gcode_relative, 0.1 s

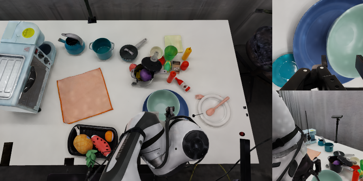R 447 -304 159, 31 1 -95, 95 2 31, 48. Camera 345 -165 882, 32 0 -95, 0 -100 0

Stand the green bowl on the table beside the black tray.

G91 G1 X2.7 Y0.6 Z-11.5
